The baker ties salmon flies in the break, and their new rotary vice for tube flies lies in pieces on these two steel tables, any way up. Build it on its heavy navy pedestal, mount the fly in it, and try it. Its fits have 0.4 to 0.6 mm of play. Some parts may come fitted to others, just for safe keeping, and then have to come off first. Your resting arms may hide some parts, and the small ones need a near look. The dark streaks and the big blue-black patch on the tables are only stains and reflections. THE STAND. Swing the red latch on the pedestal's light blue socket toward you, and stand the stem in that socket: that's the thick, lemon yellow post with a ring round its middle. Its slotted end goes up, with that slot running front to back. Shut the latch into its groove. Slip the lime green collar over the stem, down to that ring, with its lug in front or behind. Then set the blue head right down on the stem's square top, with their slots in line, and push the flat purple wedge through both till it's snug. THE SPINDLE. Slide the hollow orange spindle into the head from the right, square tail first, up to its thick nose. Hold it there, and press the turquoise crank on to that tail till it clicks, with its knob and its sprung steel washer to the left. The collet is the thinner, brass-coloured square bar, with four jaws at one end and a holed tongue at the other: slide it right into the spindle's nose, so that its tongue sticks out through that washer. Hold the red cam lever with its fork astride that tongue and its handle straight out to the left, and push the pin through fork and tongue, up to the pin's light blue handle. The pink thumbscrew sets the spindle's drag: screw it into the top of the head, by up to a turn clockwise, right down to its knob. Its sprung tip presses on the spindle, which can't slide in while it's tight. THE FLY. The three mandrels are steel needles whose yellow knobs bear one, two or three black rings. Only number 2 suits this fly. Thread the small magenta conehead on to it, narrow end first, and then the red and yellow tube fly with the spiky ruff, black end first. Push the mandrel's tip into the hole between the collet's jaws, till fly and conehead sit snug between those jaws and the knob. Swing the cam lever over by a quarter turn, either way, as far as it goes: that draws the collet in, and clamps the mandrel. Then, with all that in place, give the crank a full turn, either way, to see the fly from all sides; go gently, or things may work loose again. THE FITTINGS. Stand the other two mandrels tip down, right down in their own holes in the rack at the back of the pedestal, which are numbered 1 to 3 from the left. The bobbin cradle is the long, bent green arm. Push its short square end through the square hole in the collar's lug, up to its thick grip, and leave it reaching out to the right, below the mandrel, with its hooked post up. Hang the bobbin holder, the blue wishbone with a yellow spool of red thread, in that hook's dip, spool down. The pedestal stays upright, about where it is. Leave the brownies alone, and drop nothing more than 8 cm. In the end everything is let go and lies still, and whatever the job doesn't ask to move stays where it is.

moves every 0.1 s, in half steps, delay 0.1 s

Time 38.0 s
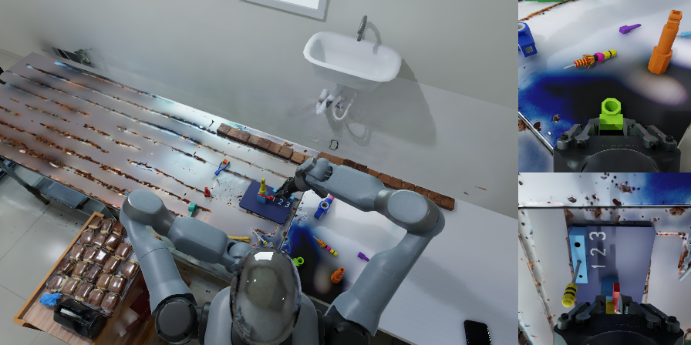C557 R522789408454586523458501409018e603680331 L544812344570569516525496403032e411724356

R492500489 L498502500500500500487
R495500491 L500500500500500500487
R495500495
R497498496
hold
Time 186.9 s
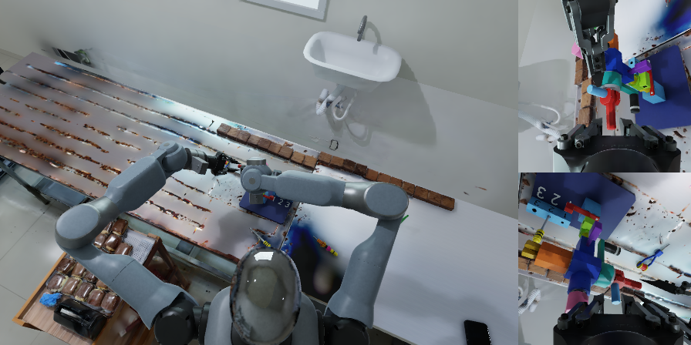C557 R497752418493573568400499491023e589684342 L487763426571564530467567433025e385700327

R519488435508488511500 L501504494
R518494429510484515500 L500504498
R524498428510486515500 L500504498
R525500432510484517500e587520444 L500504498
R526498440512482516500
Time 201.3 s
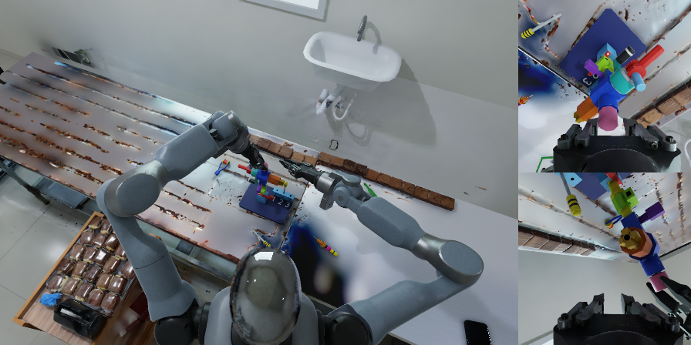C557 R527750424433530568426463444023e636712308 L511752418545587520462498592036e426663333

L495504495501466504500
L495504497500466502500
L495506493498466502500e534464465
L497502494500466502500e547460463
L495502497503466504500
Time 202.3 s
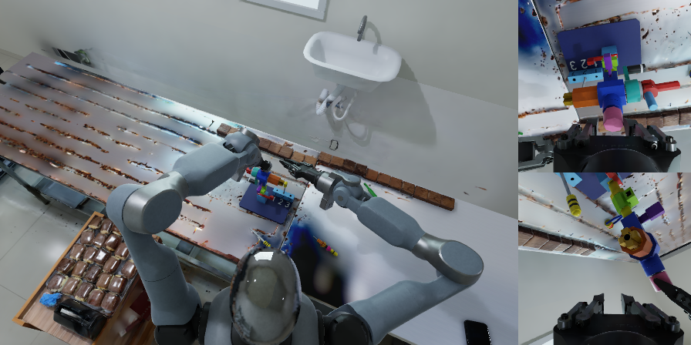C557 R527750424433530568426463444023e636712308 L510752419522587543413497550036e442649319

L502502498500468500500
L500504498500466500500
L498500498502466502500e513502506
L496498501502480502476e490508514
L505504495498496498476
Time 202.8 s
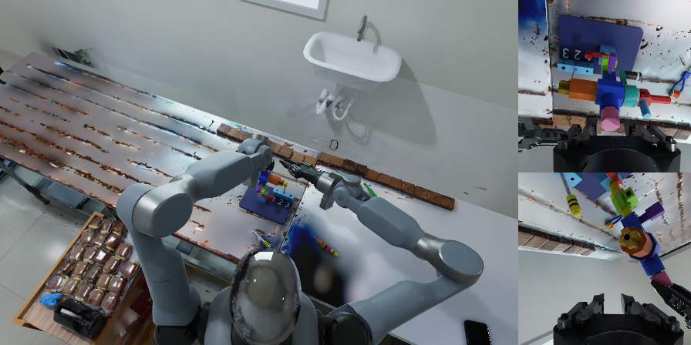C557 R527750424433530568426463444023e636712308 L509752418510587548403497526033e446648319

L500502500498500500483
L500502500500500500488
L500502500500500500488
L500502498500500500488
hold
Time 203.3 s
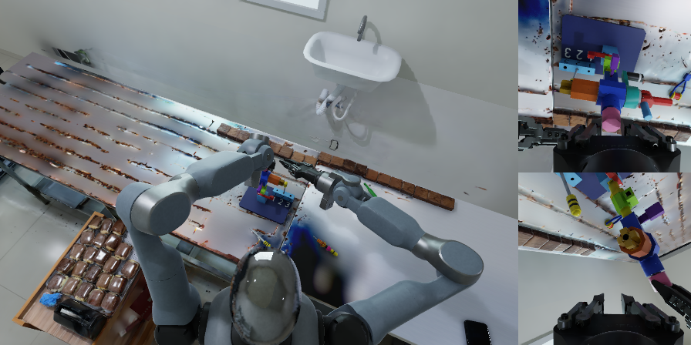C557 R527750424433530568426463444023e636712308 L510752418510587548403497525026e444649320

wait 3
L500502500496516501490
L502502500494530503490
L502502502496534501490e427536538
L504500499498534500490e423540539
L502502500497534496490
L504502499498536498490
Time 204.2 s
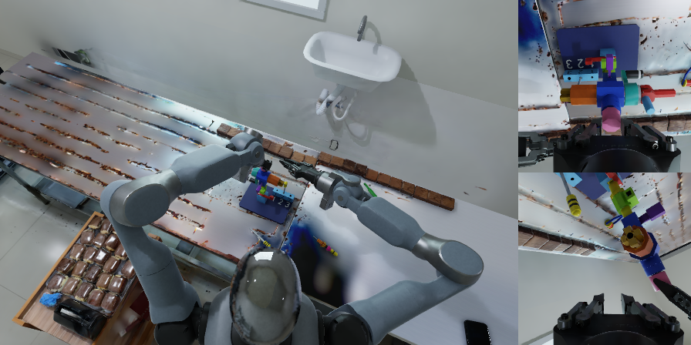C557 R527750424433530568426463444023e636712308 L510752418521588542413496550026e432655326

L502502500498534498490
L502502500498534500490e485512508
L502502500498534498490e500500502
L500500500500534500490
L498500500500532500490
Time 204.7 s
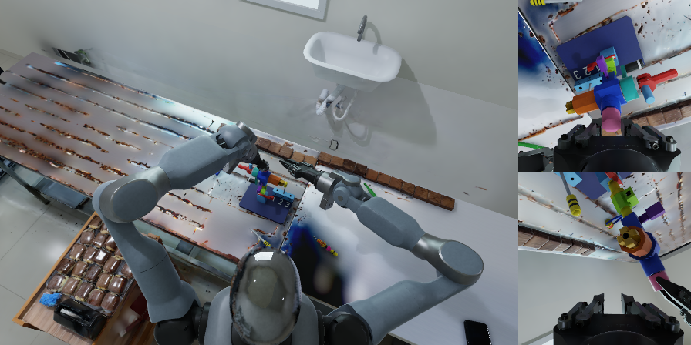C557 R527750424433530568426463444023e636712308 L511753418534589531437497578026e426660330

L500502502498532500490e507504509
L500502502498534498490e525494507
L498500502500534500490
L498500502500534500490
L500502502498534500490e528502516
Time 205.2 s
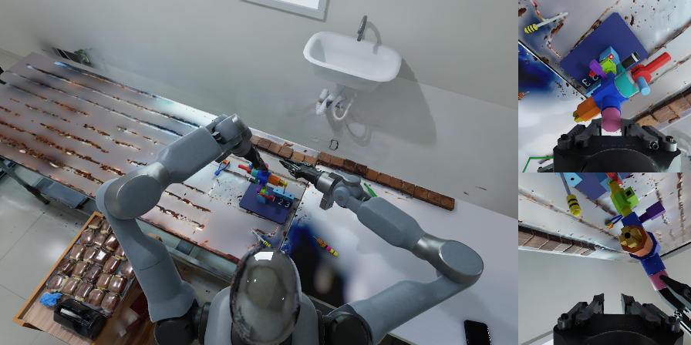C557 R527750424433530568426463444023e636712308 L511753417542589520462497592026e427662333

L501502504498534500490e533504518
L499500504500534502490
L500500502500534500490
L500502502500536500490
L500502502500536500490
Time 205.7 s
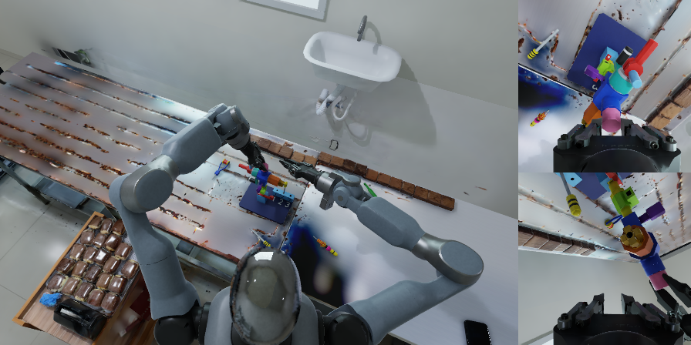C557 R527750424433530568426463444023e636712308 L511753417546589504496497600026e432665339

L502502502498536500490
L502502500498536500490e515536536
L502502500500536500490e515538536
L504502501500520498490
hold
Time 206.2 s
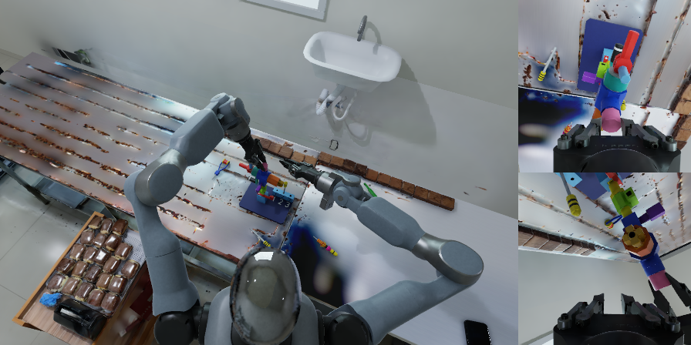C557 R527750424433530568426463444023e636712308 L511753417545589491523498597028e436671345

hold
hold
hold
L502502500500502500514
L502502500500502500514
L486474504500500500511
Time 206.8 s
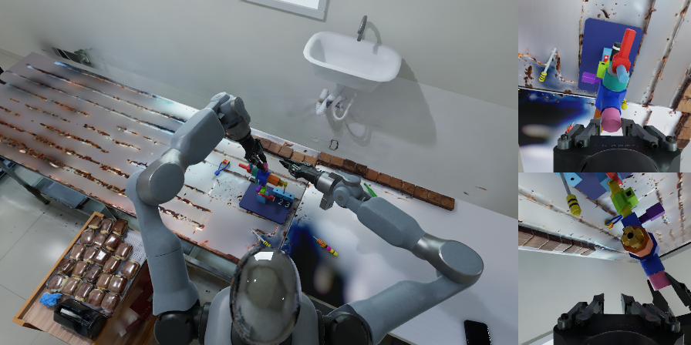C557 R527750424433530568426463444023e636712308 L512754417545589490525499597037e436672346

L469442510
L474448514
R512510486502498500506 L478468505504492487489
R522520473502496498506 L479480491505486477489
R531530463501496496505 L477486481504482469491
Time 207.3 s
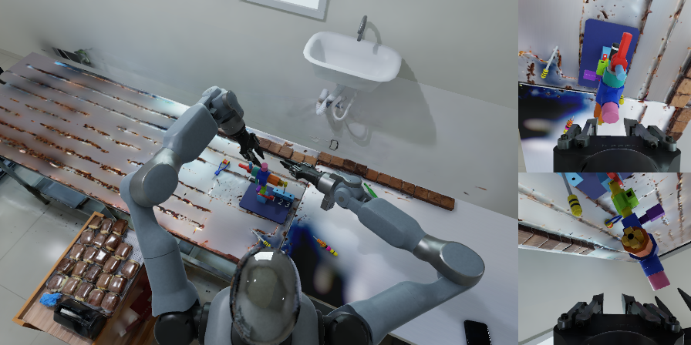C557 R528751423433529568426464443026e637713306 L507745418550586493521495598034e431671343

R527528460501496496500 L490498471504480469500
R527528460501498496500 L491508467502478469500
R525528458501496496500 L493506465500478470500
R525528458501496496500 L491508465498478470500
R529530460501496496500 L491508467498476470500
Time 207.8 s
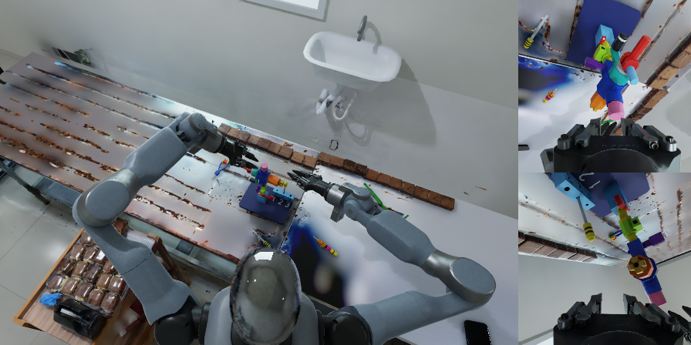C557 R536757414432530567427469440029e641716296 L504744414572568509498489599029e405674331

R527530460501496496500 L492508469496474472500
R527530460501498496500 L494510469494474473500
R527528460501496496500 L494512471492472475500
R527526460501496496500 L494514473493470477500
R529528462501498496500 L496514474491470479500
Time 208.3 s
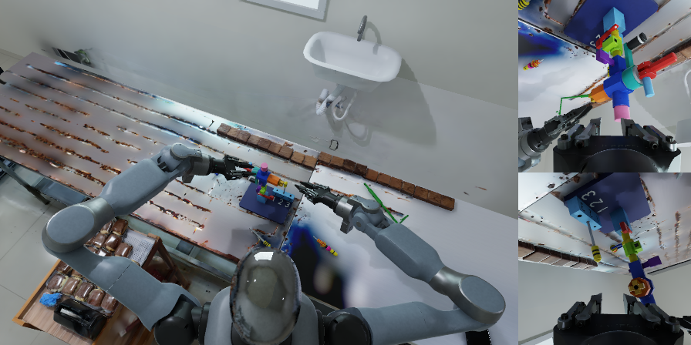C557 R543763405431531566427474437029e643719285 L501746409582550528470495595029e387685318

R525528460499498496500 L496516474489470479500
R525528460499496496500 L497518476487470480500e456554462
R527526460501496496500 L496518474487470480500e463552463
R529528460501498496500 L497520476485470482500
R527526460501498496500 L499518476484470484500
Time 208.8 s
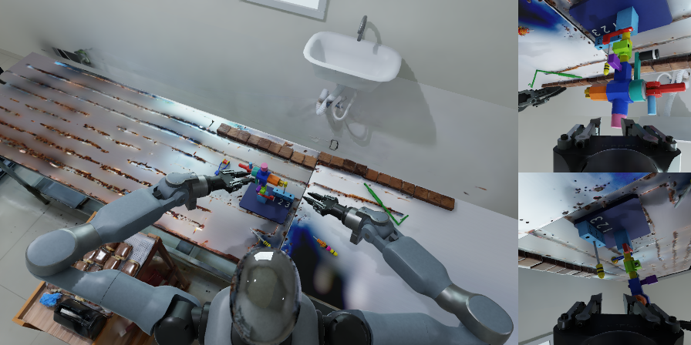C557 R550770395431533564428478434029e645722273 L499750406579539548444512582029e376696308

R525526460501496496500 L499516480484470486500
R527526462501496496500 L497518480482470486500
R527526462501498496500 L497520480480470489500
R527526462503498495500 L498520482478470489500
R525526460502496498500 L500518482477472491500
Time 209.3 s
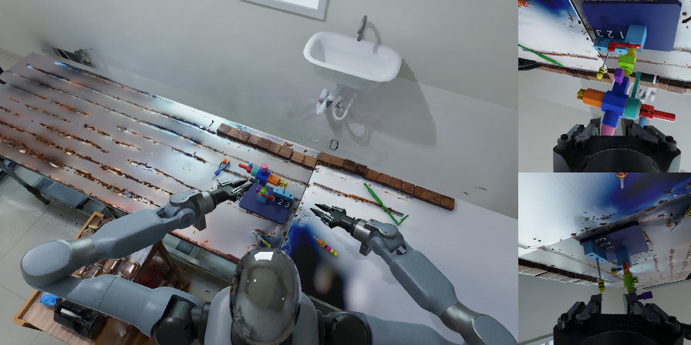C557 R558776386431535563429483432029e644725261 L497755403566539563425532558029e373700305

R527526462502496498500 L500520482477472493500
R531526463501498496500 L500518484477472495500
R534528465501498496500 L500522484475474495500
R529526464501498496500 L498520486473474496500e518478526
R531528463501498496500 L496522488471474496500
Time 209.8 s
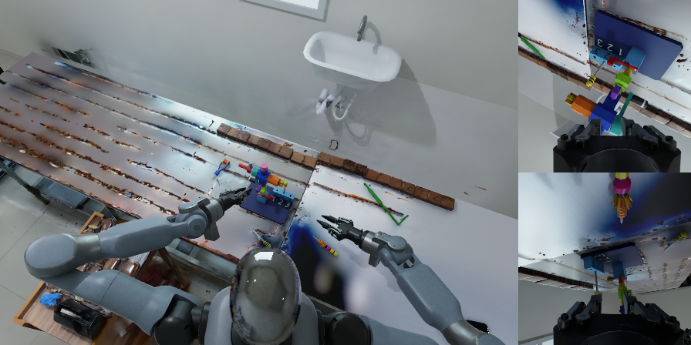C557 R564782377430536562431488429029e642727251 L495761399551552569416546528029e377696309

R531526463501498496500 L497520490471476498500
R531526463501498496500 L495520493472476500500
R531526463501498496500 L493516495470476500500
R531528463501498496500 L495516495470478500500
R532528465503498495500 L494514499470480500500
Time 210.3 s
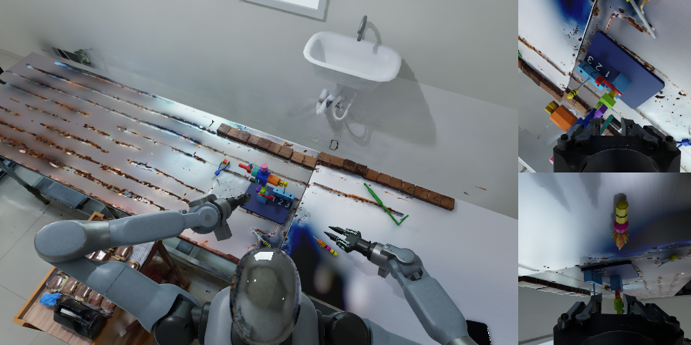C557 R572788368430538560433492426029e639728241 L494768395537570561414550494029e384688317

R531528463501498496500 L494518499468480502500
R533528463501498496500 L494516499466482503500
R533526463501498496500 L494516499466482503500
R533528463501500496500 L492516501466482503500
R531528463501500496500 L494516499466486503500
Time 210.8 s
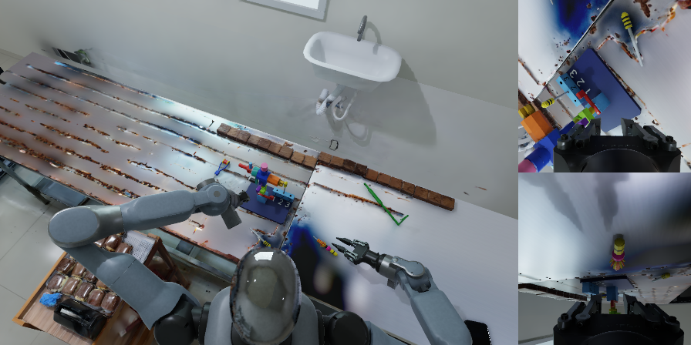C557 R579794359430539559435497424029e636728234 L492774391526587541416541465029e391683324

R529528464501498496500 L494514501466488503500
R526524470501498496500 L494512503470490502500
R521518477 L497508505480492501500
R515516480500500498500 L496508503480492501500
R514516482500498498500 L498508498478494503500
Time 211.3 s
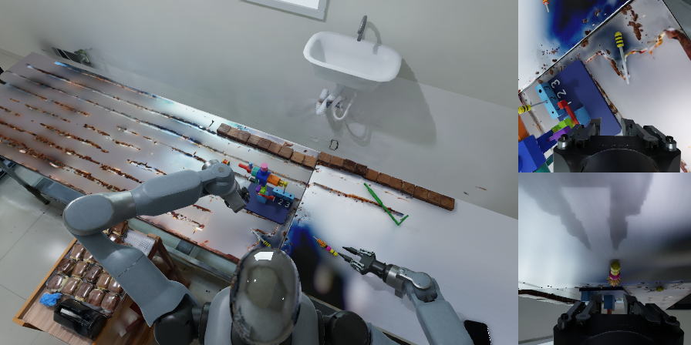C557 R585799351430540559436501423029e634727229 L491778389521596518418528449029e398682331

R512514484500498498500 L497506505482496502500
R511510488 L499504504486496500500e511510519
R505508491 L499504504492496499500
R501508496 L500504502490498499500
R498508500500500498500 L497506496484498502500
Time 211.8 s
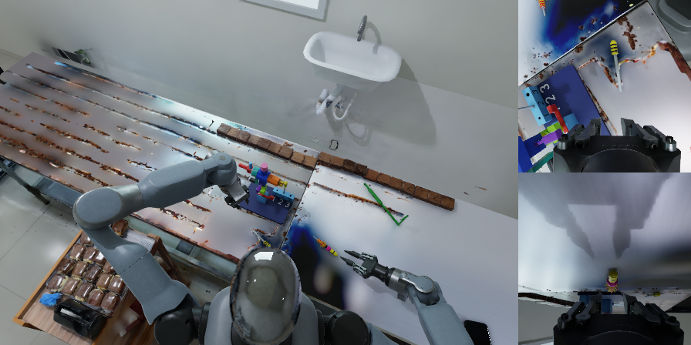C557 R587802349430541558437502423029e633727229 L491780388519598505420519444029e401683335

R498508502 L496506501484496502500
R494508501 L498506502484496500500
R494506499 L498506502486498500500
R496504499 L499502504494498501500
L501498504
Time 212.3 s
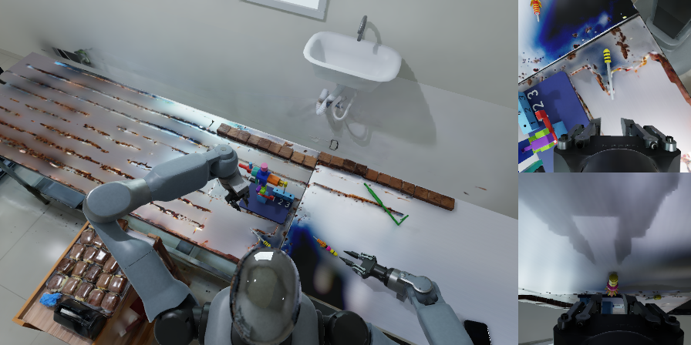C557 R586803349430541558437502423029e634727229 L490782386518598493420510441029e405684339

hold
hold
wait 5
R491516507
R484530512
R485534510
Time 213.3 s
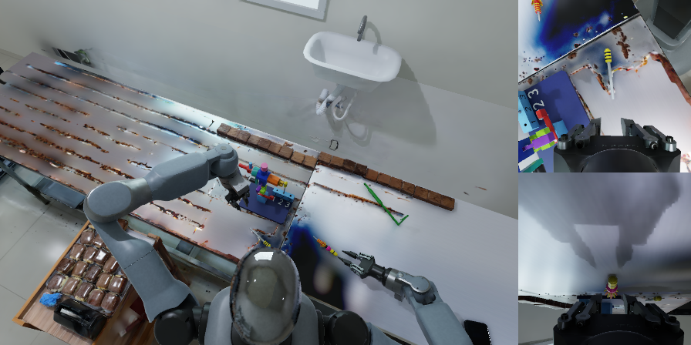C557 R585805350430541558437502423029e635727231 L490781387517598493421510440029e405684339

R493524509
R493514511
R492508513
R490506514
R491506509
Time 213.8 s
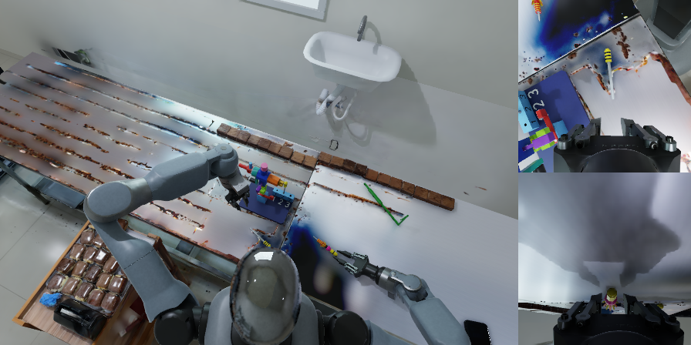C557 R582810353430542558437502423029e638726237 L490781387517598493421510440029e405684339

R493504507
R493502507
R493502509
R493502509
R495502507
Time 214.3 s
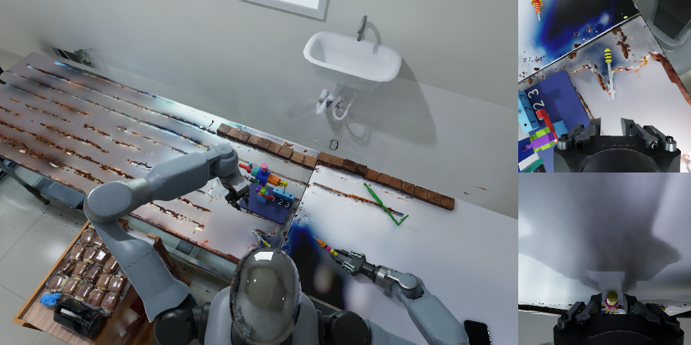C557 R579812354430542558437502423029e639726240 L490781387517598493421510440029e405684339

R497500505500500502476
R500500502500500500476
R503500504500502500483
R505498503500502500492
R502498502500500500492
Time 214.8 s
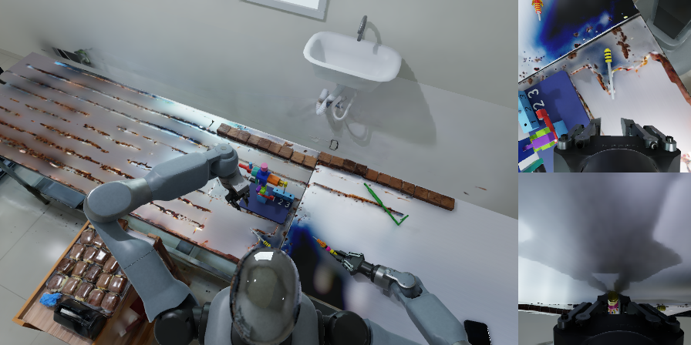C557 R579812355430541558437502423014e639726242 L490781387517598493421510440029e405684339

R502500500500500500492
hold
hold
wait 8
R498470500 L504500499
R496440501 L506500497
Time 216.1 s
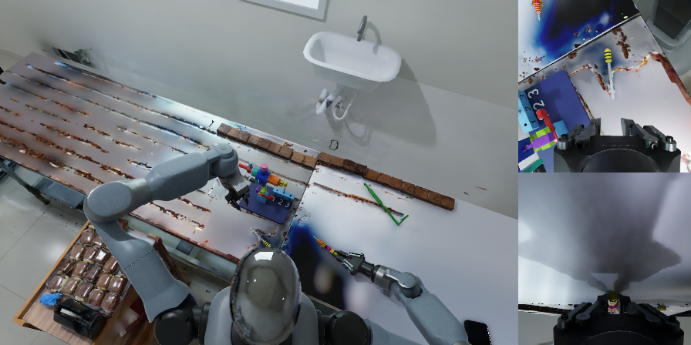C557 R579811355430542558436502423014e639726241 L490781387517598493421510440029e405684339

R492448503 L506500497
R478468503497498506490 L505502495
R470478502491500509490 L509502495
R447476507486500516490 L511502492e512484498
R429478510481500523490 L511500492e512482496
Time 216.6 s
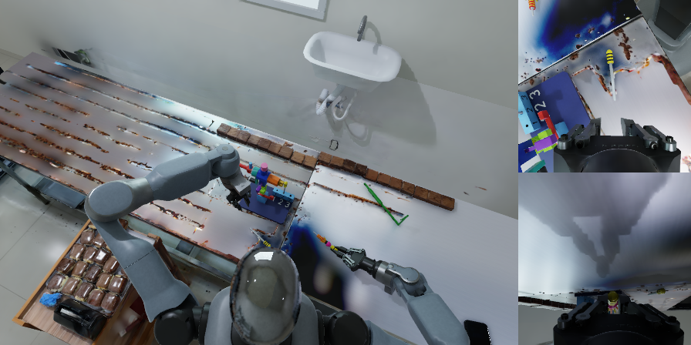C557 R576802356429540558435495424014e638727237 L492781386518598493421510440029e406684340

R442486506484498518490 L503500494
R442490504484498518490 L503502495
R432490507479500521490 L505502493
R440492504484498516490 L505502495
R442490504484498518490 L507502495
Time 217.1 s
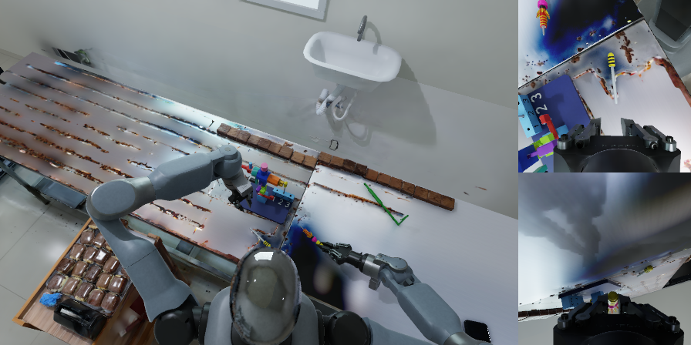C557 R561798359423536552437471428014e641726247 L493781386518598493421510440029e408681340

R432490507479500523490 L509502495
R442492504484498516490 L507502493
R442492504484498516490 L505502493e506490497
R432490507479500523490 L507502493e508488497
R442494502484498516490 L505500495
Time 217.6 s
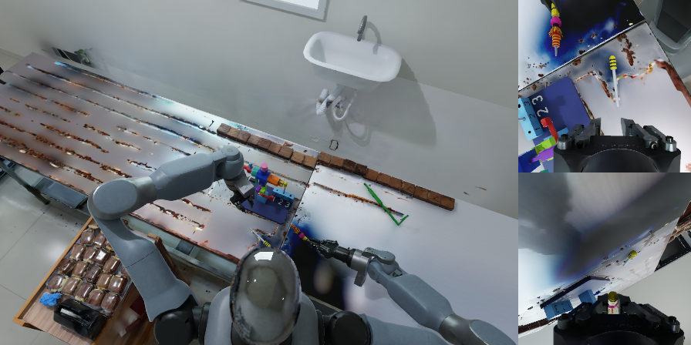C557 R546795362417528548445447436013e644725261 L495781385518598493421510440029e409680340

R443496500484498516490 L505502493
R432492505479500523490 L505502493
R444494502482498517490 L505502495500502498500
R444496502482500517490 L507500495
R434492505479502523490 L507500493
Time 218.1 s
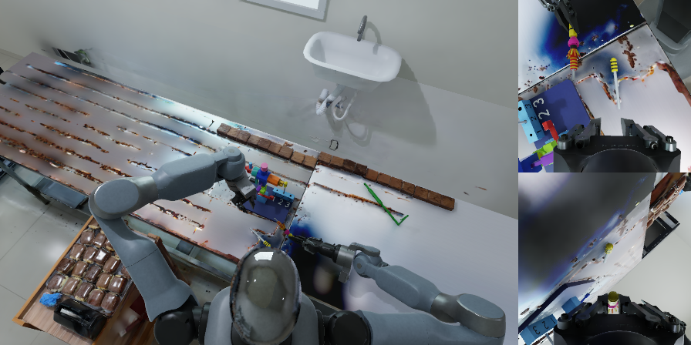C557 R533792365414522546454430446013e644724277 L496781384518598493421511440029e410680340

R441494498484498518490 L505502493
R445494499484498516490 L505502495
R444492504482500519490 L507502495
R446492501484498518490 L507502493
R467496498491498509490 L505502493
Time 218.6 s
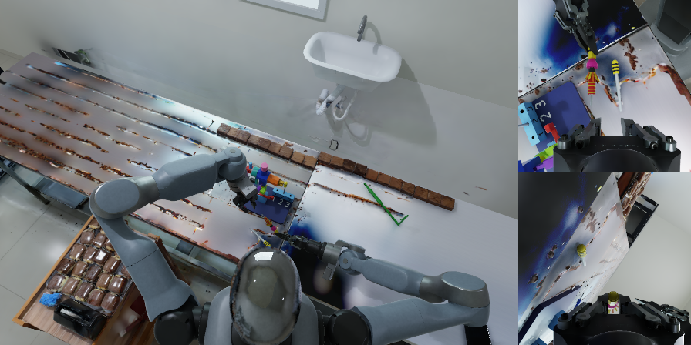C557 R520790367411514544467415459013e642725292 L498781384519598493421511440029e411680340

R474496502493498507490 L503502495
R472496504491500509490 L503502495
R470496500493500509490 L503502495
R478496499495500509490 L503502495
R480496499495498507490 L503502495
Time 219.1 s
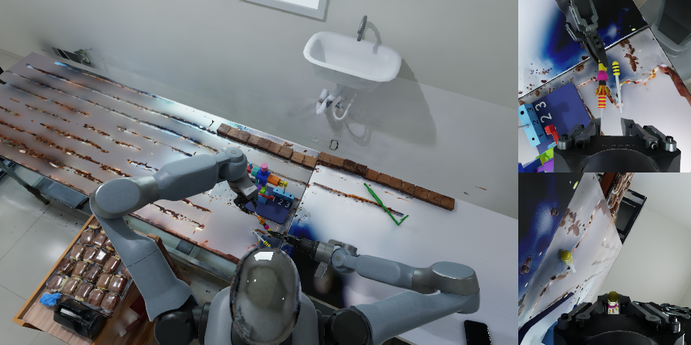C557 R515790368411511544472411464013e640726299 L498781383519598493421511440029e411679340

R484498498495498505490e490494528 L504502497
R486498498497498505490e491492525
R488496498497498505490 L502502498
R488498500
R486498500497500505490
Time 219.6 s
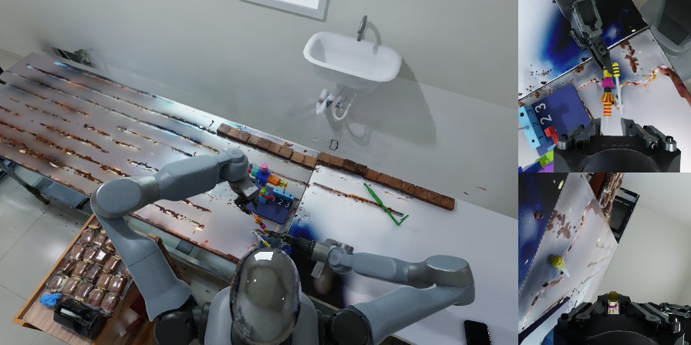C557 R512789369410509543475409467013e639726303 L499781383518598493420511440029e411679340

R488498500
R494498497
R495498497
R495498497e497494508
R497498496
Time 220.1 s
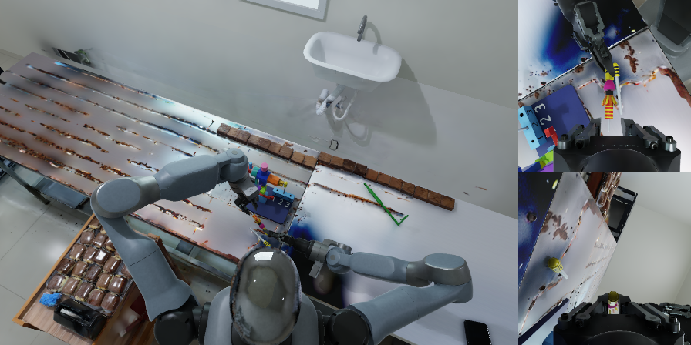C557 R510789369410508543476408468013e638726305 L499781383518598493420511440029e411679340

R495496497
R498498498
hold
hold
hold
hold
